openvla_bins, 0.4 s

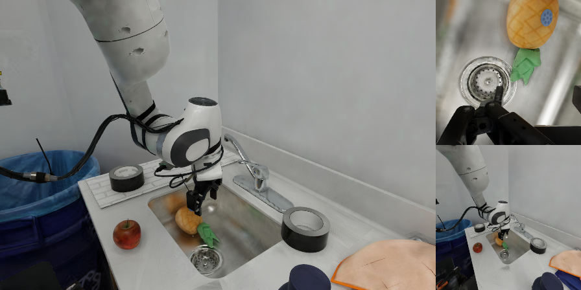R -37 186 767, -1 84 54, 55 -45 70, 78. Camera 455, -1 -93 -37

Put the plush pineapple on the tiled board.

130 135 130 131 129 127 226
